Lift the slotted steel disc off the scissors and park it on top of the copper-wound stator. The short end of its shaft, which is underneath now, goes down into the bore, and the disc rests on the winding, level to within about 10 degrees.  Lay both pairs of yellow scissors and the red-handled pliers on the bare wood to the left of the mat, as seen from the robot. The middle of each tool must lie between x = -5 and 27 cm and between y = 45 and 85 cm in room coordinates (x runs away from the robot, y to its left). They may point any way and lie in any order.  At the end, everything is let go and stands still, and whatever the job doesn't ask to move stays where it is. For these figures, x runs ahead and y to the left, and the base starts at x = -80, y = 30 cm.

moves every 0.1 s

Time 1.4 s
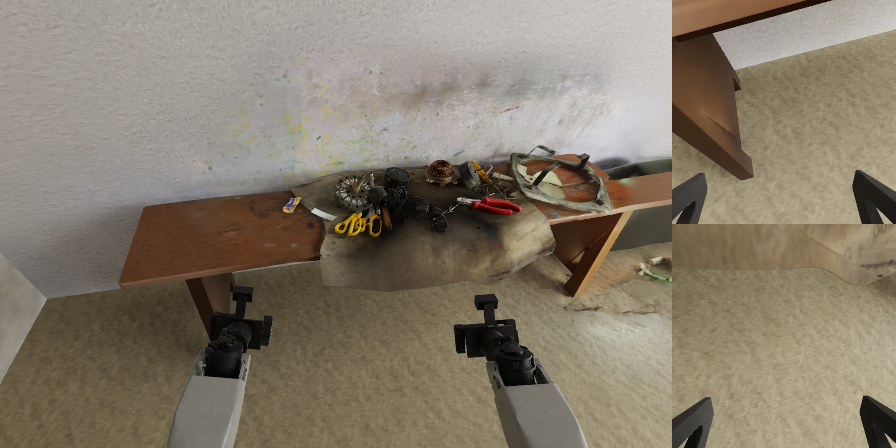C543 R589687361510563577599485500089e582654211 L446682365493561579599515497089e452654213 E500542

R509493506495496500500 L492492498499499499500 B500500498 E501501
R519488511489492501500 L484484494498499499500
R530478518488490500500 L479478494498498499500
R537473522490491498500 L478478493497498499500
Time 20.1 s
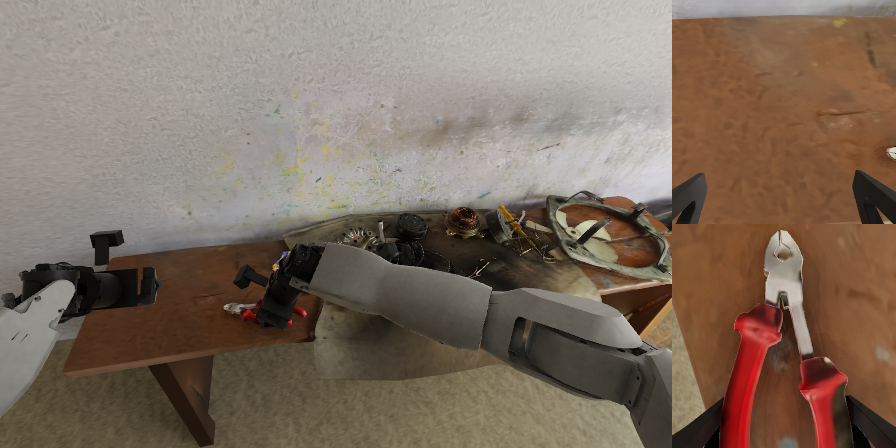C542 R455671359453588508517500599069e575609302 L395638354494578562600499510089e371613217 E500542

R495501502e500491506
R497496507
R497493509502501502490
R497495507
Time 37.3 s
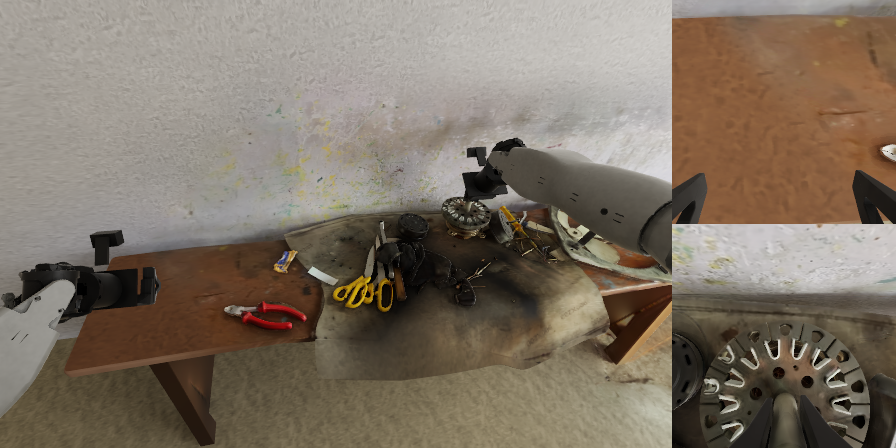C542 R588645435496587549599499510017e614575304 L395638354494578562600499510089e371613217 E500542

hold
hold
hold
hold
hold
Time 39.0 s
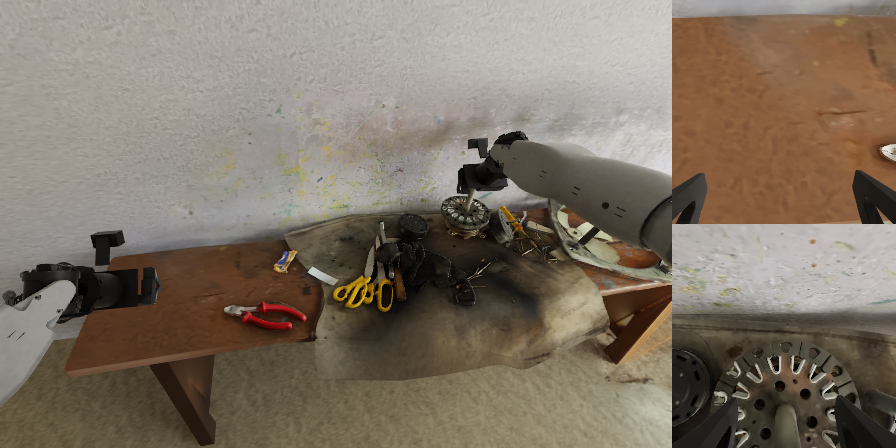C542 R588641437495585552599499510058e614574305 L395638354494578562600499510089e367606217 E500542

R500512493 L499498500
hold
R500486494 L514502503499501500477
R500474488 L528504505498502500477
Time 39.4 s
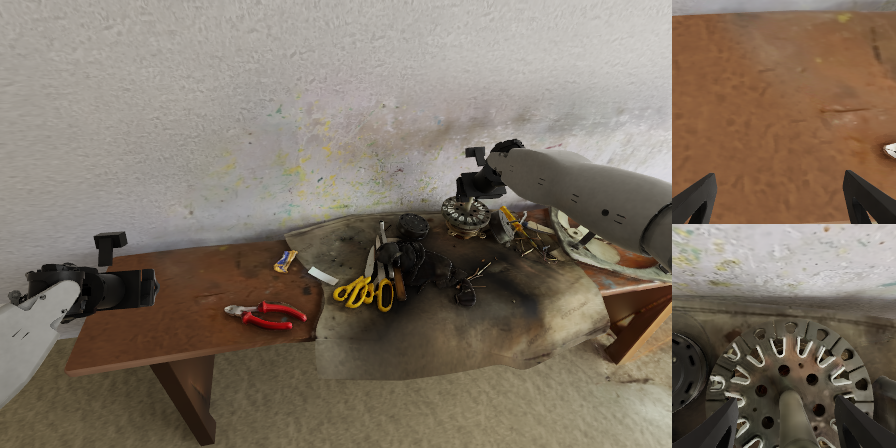C542 R586643434495587550599498512058e616575303 L397640354493579560600501509071e366605219 E500542

R502468483 L538500509499504499489e500498521
R509469482 L538496511501504499500e498494523
R511476477502501500500 L530493510501503501500
R508481473504500500500 L527490513501502502500
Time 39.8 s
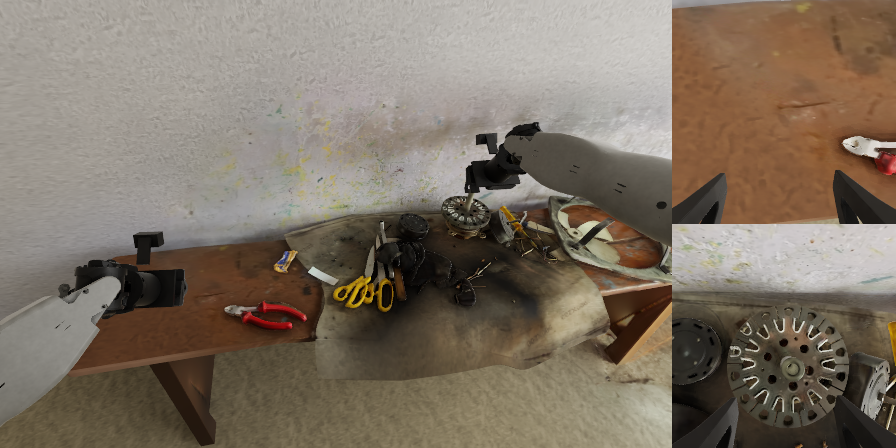C542 R588630426496585552599498511058e628570297 L411641357495580559600502505065e368606226 E500542

R506489469506500501500 L536497511500503499500e507505524
R509496467507500501500 L542503508499504498500e505501525
R510503464506500501500 L535497509500503500500
R511504463506500501500 L530490514501502501500
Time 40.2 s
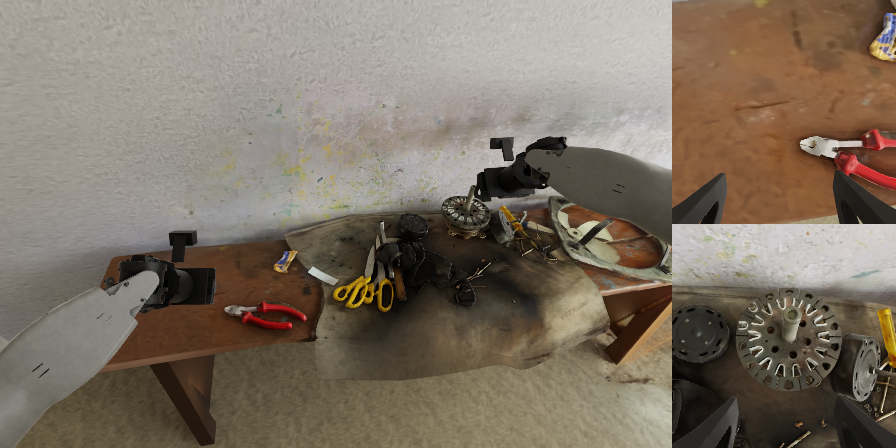C542 R589626414494579561599499511058e641570285 L425642359498582558600502501065e371609235 E500542

R510502464507500501500 L537496512500504499500e511506526
R509501464507500501500 L542503508499505498500e509501526
R507501478504500500500 L536499509499503499500
R505503491 L530492515501502500500
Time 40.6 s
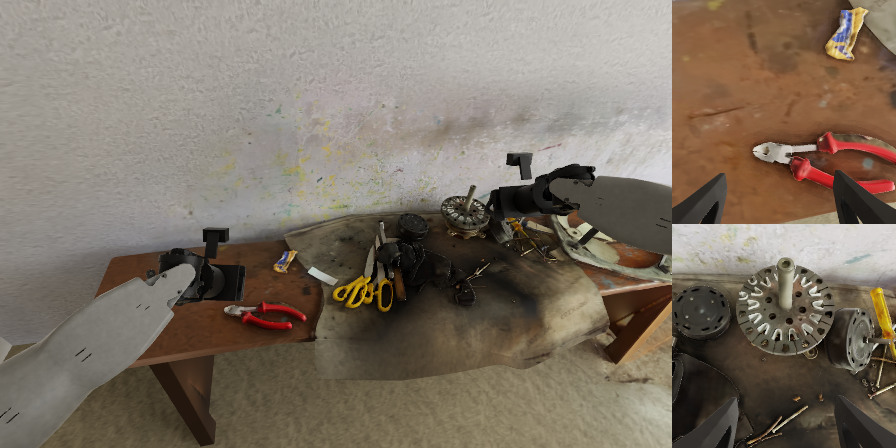C542 R593627403493574566599500511058e650571274 L439644362501583556600502496065e376612244 E500542

R502502500 L538496512500503499500e512501528
L541503507499504499500e503484533
L537500509499503500500
L533492516501502501500e497463545
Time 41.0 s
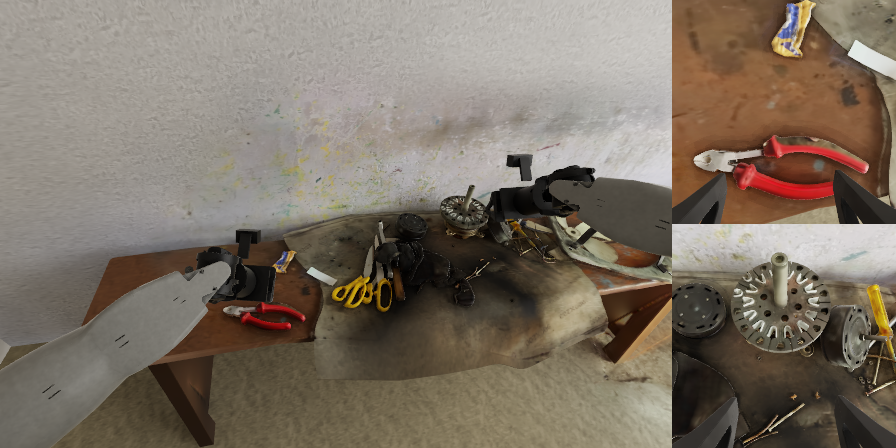C542 R593628403493575566599500511058e650571274 L454647363505584554600500491065e379610253 E500542

L537492517501503501500e500460550
L545496516500504501500e505458554
L551499515499505501500e510457559
L555497517499505501500e515457562
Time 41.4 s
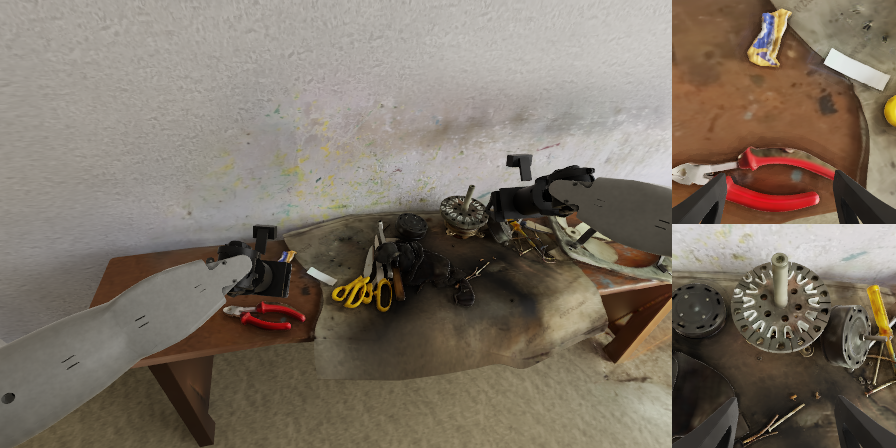C542 R592628403493575566599500511058e650571274 L462647365506585553599500488065e379602263 E500542

L559496519499505501500e521459564
L565497519499505501500e527462565
L567499519499506501500e533466564
L568499520499506501500e537471562
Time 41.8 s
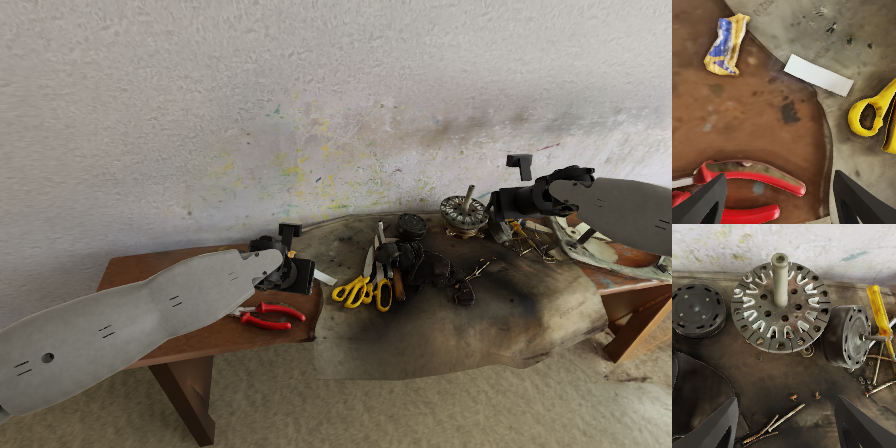C542 R592628403493575566599499511058e650571274 L474649367508586550599500485065e384596275 E500542

L568499520499506501500e541476558
L566500520499506501500e543482553
L562500519500506501500e543488546
L555500517500505500500e539493536
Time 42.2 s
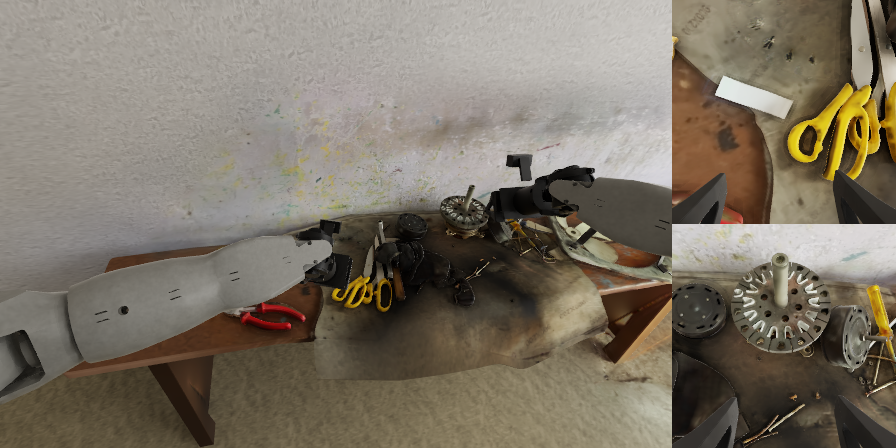C542 R592628403493575566599499511058e650571274 L494651373509587548598501478065e396592290 E500542

L542501513500504499500
L530503509500503499500
L520506506499502500500
L513505503e510490511
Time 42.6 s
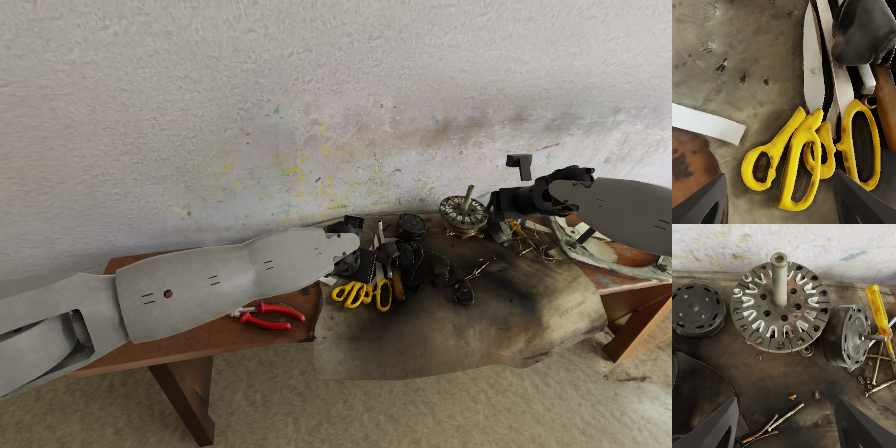C542 R592628403493575566599500511058e650571274 L504653376512588547597500476065e405591296 E500542

L512504503e509488511
L512498506501502500500
L514494508
L512499504
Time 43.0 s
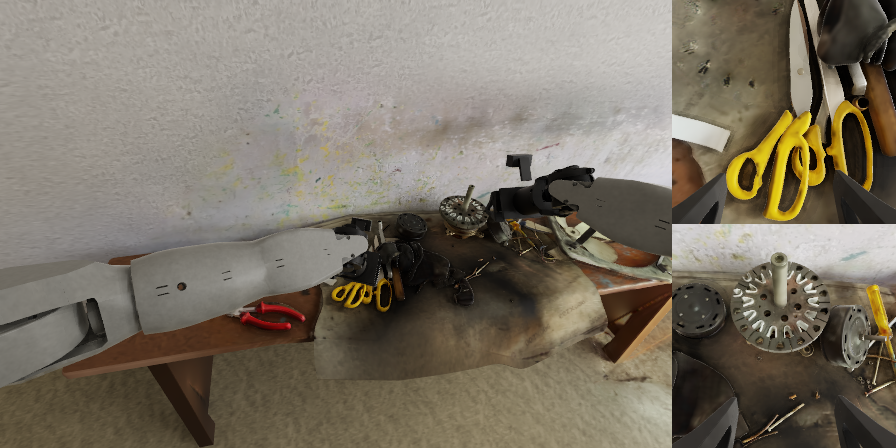C542 R592628403493575566599500511058e650571274 L508655377512588546597500474065e408589299 E500542

L510501503
L510502503499501500500
L510502502
L510502501
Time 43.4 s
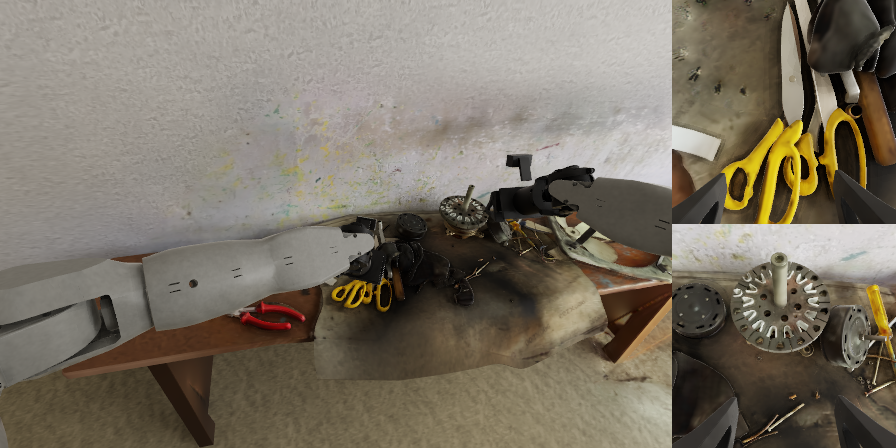C542 R592628403493575566599499511059e650571274 L511655378512588546596501474065e411589300 E500542

L507501500
L504500500e502496503
L502500500e501495503
L502499501
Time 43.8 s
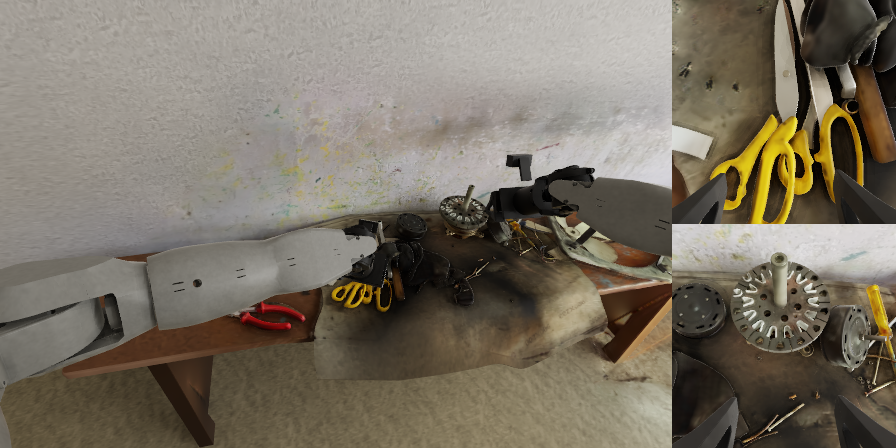C542 R592628403493575566599499511059e650571274 L511657377512588545596501473065e411589301 E500542

L503497502
L503497501
L503498500
L502499500
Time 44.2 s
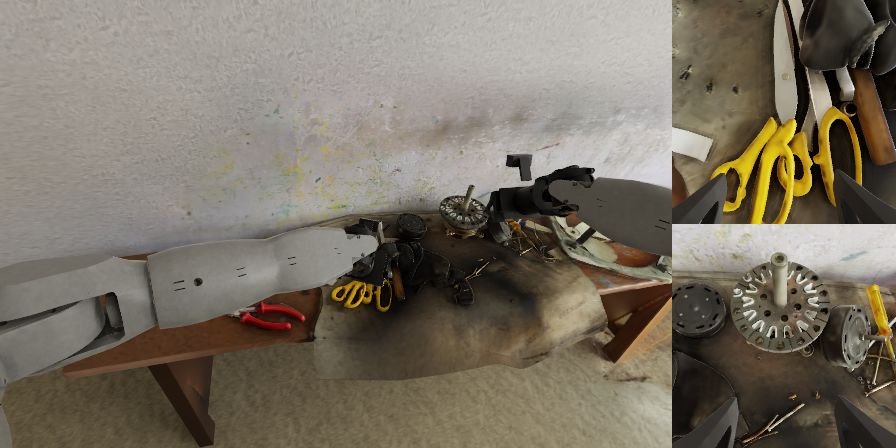C542 R592628403493575566599499511059e650571274 L512656378512588545596501473065e412589301 E500542

hold
hold
hold
L504507512499502500472
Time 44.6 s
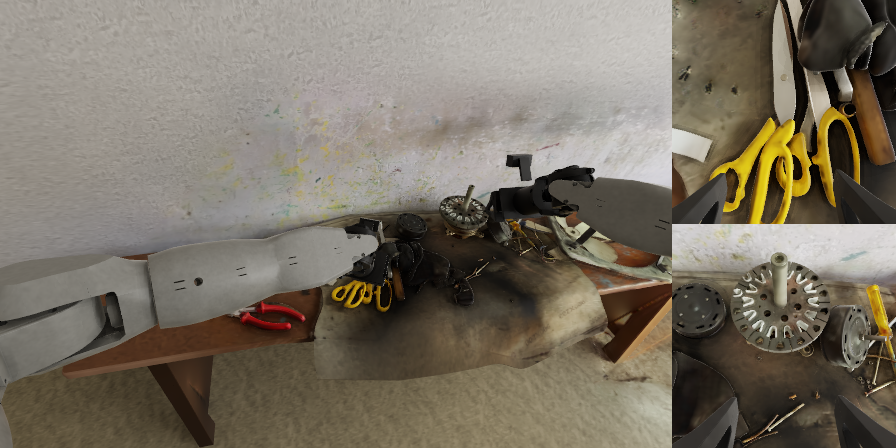C542 R592628403493575566599499511059e650571274 L513656378513588545596499472059e413589302 E500542

L507514525498502501472
L508518532499502502485
L510518528499502501500
L507513516
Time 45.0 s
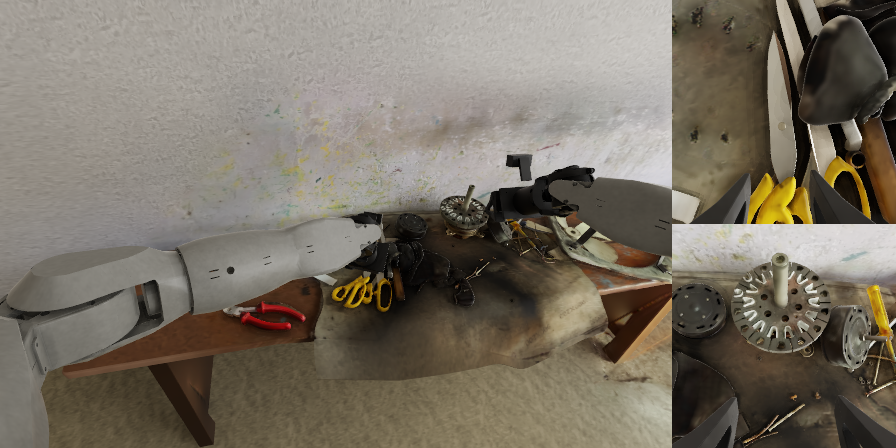C542 R592628403493575566599499511059e650571274 L516662390514589543596499470036e421590305 E500542

L504515509
L502519506
L499521507499500502500
L500519502e509514497
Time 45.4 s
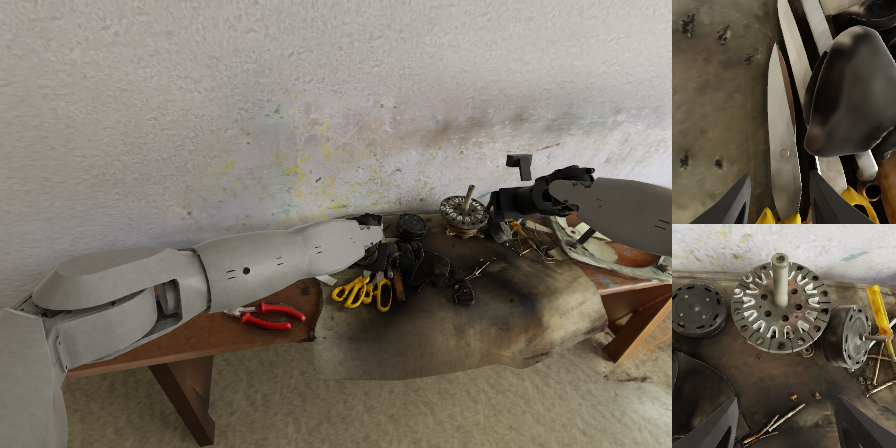C542 R592628403493575566599499511059e650571274 L516667394513589543595500470036e425591306 E500542

L502515500e507514496
L500515498
L500513498
L499509499
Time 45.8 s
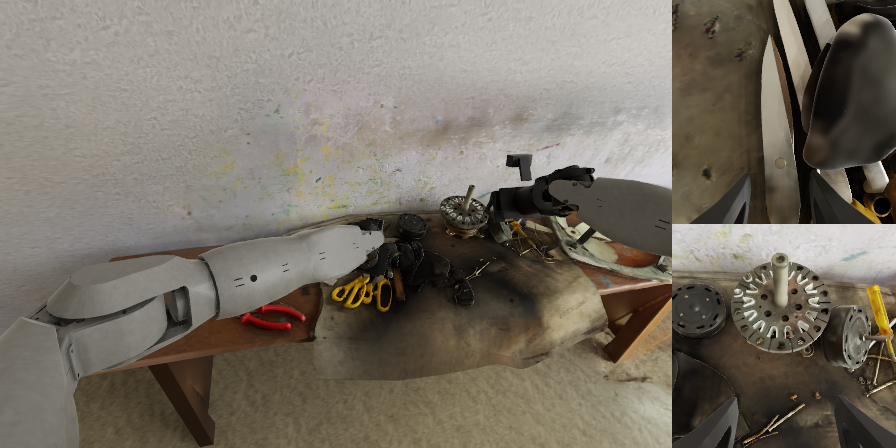C542 R592628403493575566599499511059e650571274 L517671394514590542595500470036e427595305 E500542

L499509498
L499510498
L499512498
L498509498e501509496
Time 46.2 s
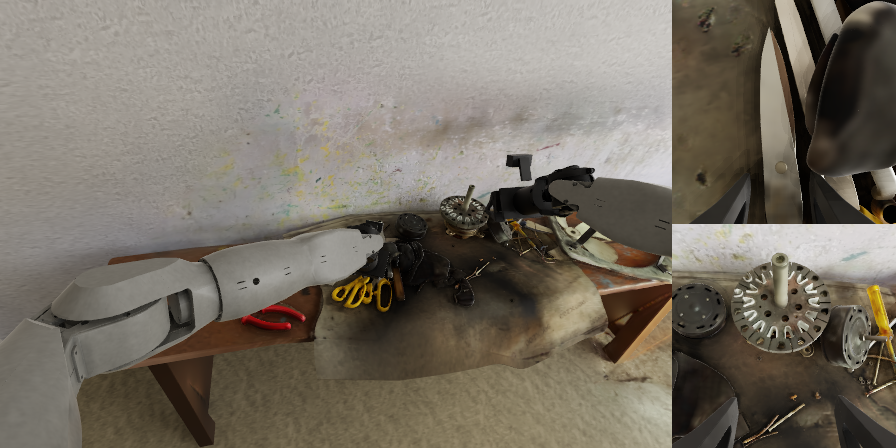C542 R592628403493575566599499511059e650571274 L517673394513589543595500470036e428596305 E500542

L499506498500500500464e500508496
L499505497499500500464
L498504498499500500479
L498504498499500500480
L498504498499500501480
L498503498
L499503499
L499502499
L499502499
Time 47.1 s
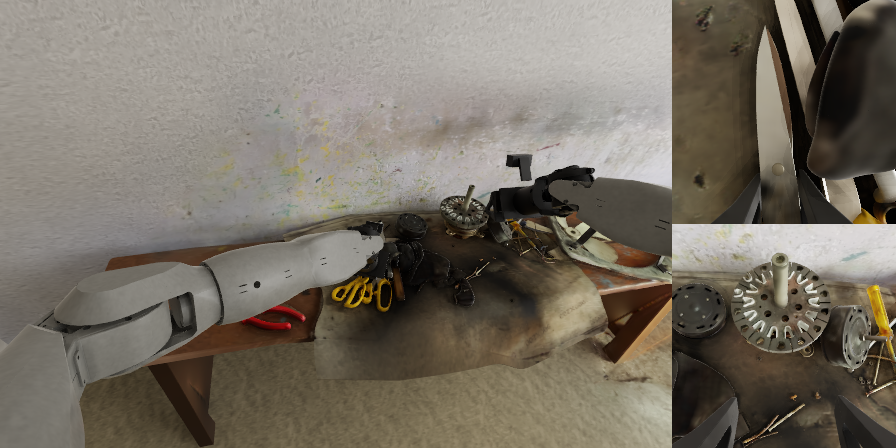C542 R592628403493575566599499511059e650571274 L517674394513589543595500470021e428597304 E500542

L499502499
L499502499
L499502499
L499502499
L499502499
L495488499
L491474499
L483466499
L475462503503500499490
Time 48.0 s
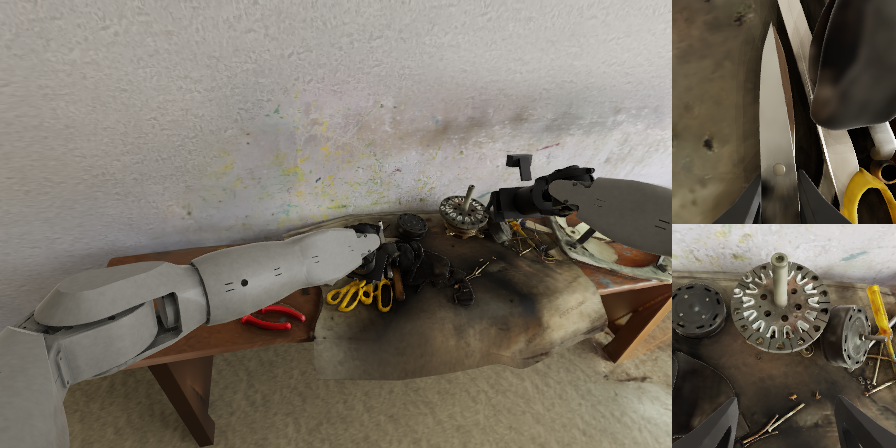C542 R592628403493575566599499511059e650571274 L513670389513591539595500469014e423595303 E500542

L469462506504499499490
L468468502503499499493
L466476499
L463479499e468481491
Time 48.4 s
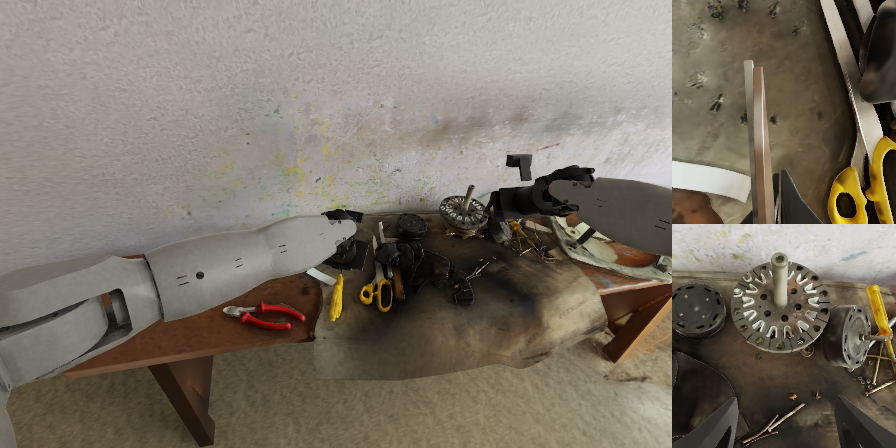C542 R592628403493575566599499511059e650571274 L502660388514590540595499469001e411590300 E500542

L461484501502496500500e469482490
L460483505503494500500
L461486505503494500500
L463488504503495499500
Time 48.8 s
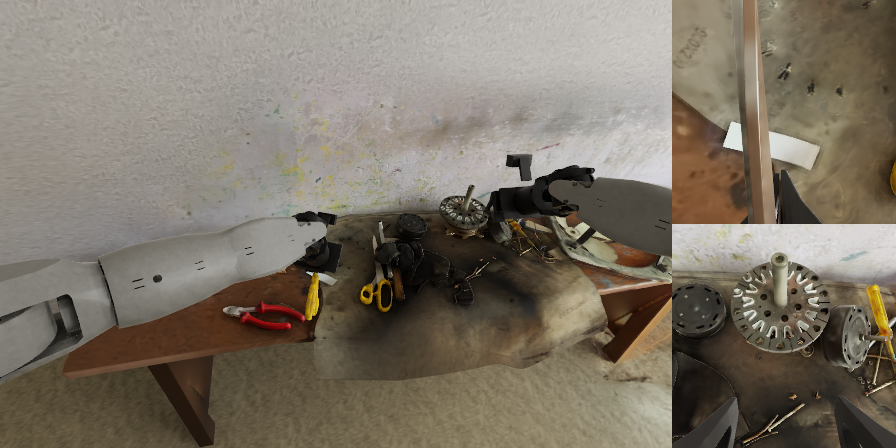C542 R592628403493575566599499511059e650571274 L486660386510591540597501475001e400586295 E500542

L464489504503495499500
L463490504502495499500
L462491503502495500500
L462491503503495500500
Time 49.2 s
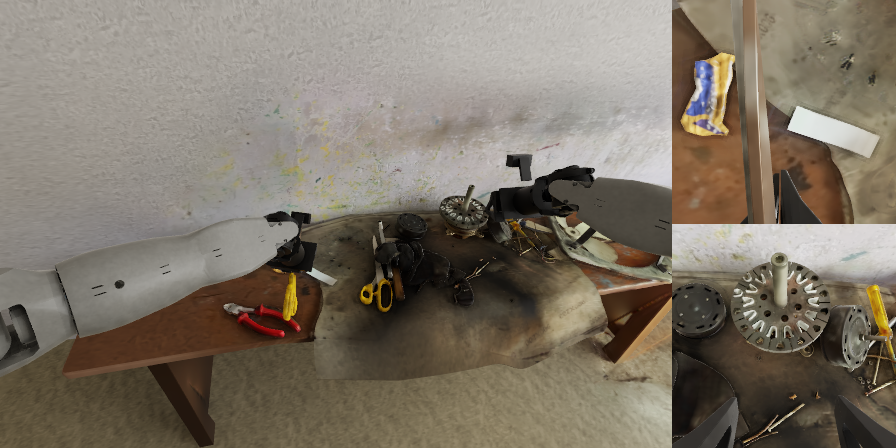C542 R592628403493575566599499511059e650571274 L474659386508591541598500480001e393585290 E500542

L462491502503495499500
L462492503502495499500
L461492503502495500500
L462491503502495500500
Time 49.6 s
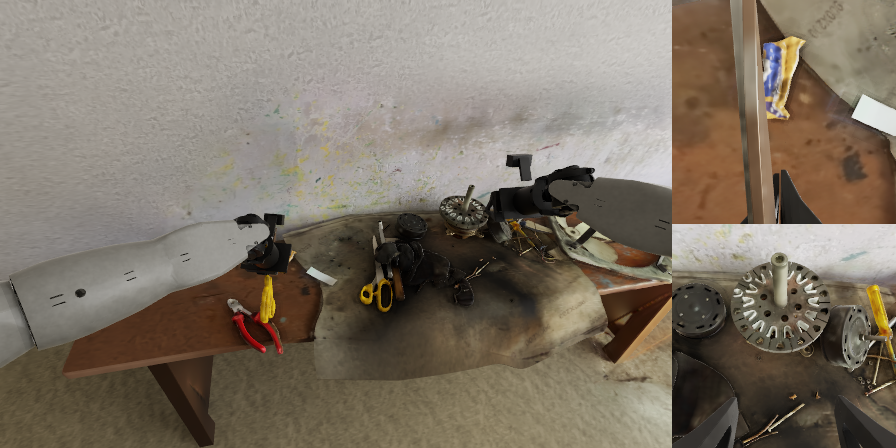C542 R592628403493575566599499511059e650571274 L458659384506591542599500487001e384583283 E500542

L462492503503495500500
L461492502503495500500
L460492502502495501500
L458492503502495501500
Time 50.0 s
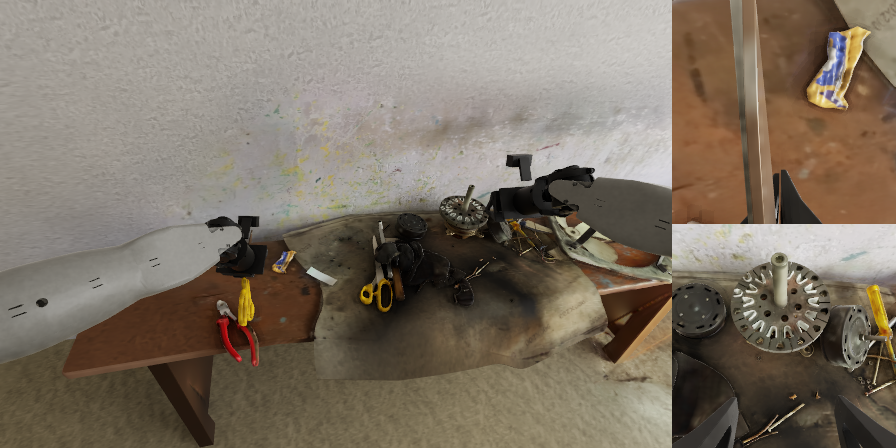C542 R592628403493575566599499511059e650571274 L444659383504591542600499493001e378581277 E500542

L460492503503495501500
L459492503503495501500
L458492503502495501500
L458492503502494501500
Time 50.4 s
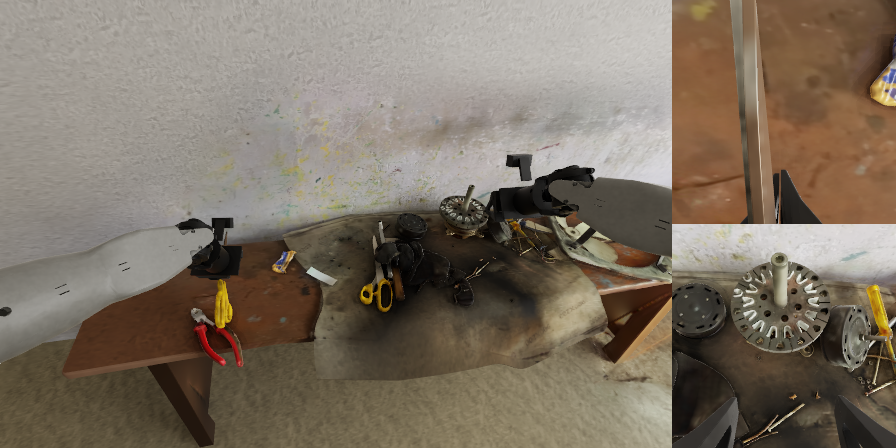C542 R592628403493575566599499511059e650571274 L430660382501591542600499499001e373579271 E500542

L458492503503494501500
L460492503503495501500
L462492503502495500500
L461491503502495501500
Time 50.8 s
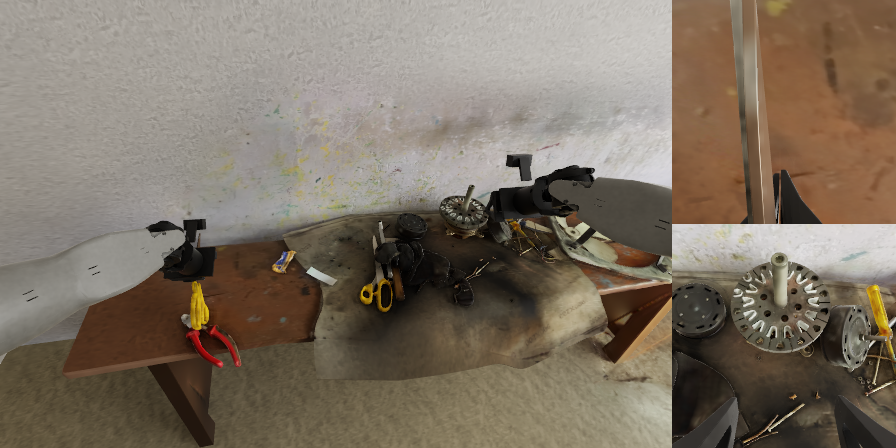C542 R592628403493575566599499511059e650571274 L415660381498591542600499506001e369577266 E500542

L460491502502495501500
L460492502503495501500e491499485
L459492503503495501500e492499485
L459496500502496501500
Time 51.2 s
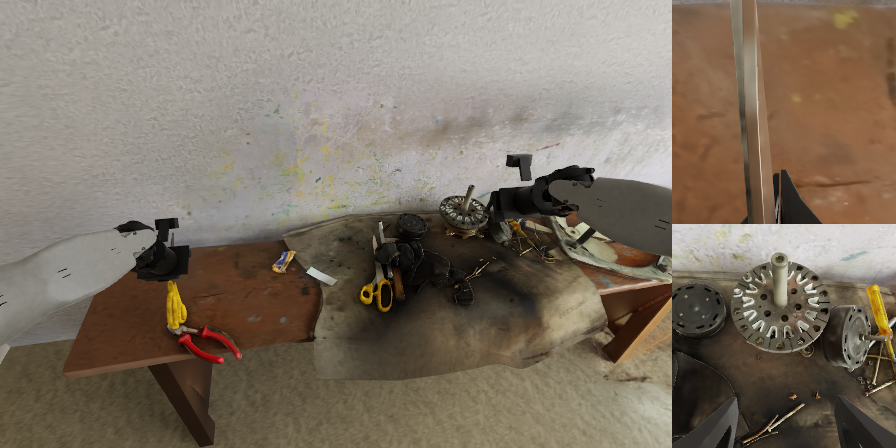C542 R592628403493575566599499511059e650571274 L401659381496590543599499512001e366577261 E500542

L461501499501496501500
L462501502502495501500
L478498503502497500500
L490505504
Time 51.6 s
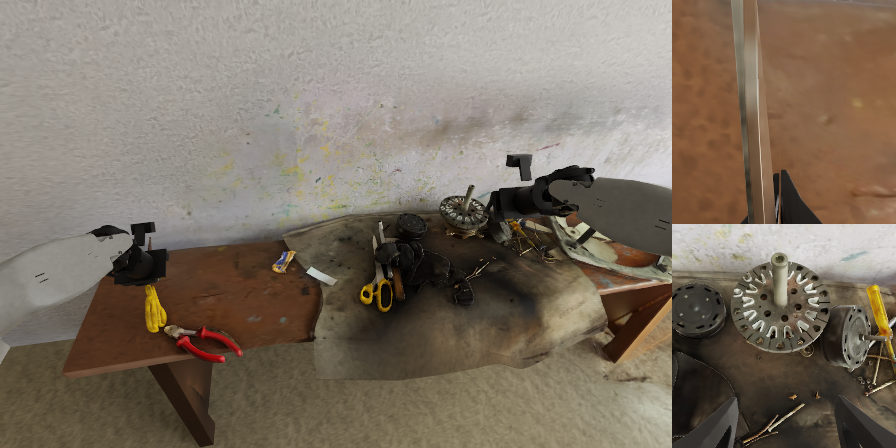C542 R592628403493575566599499511059e650571274 L389661380494590543599499517001e364576258 E500542

L495513504
L494517503
L496518501501499503499
L496521499501499504499
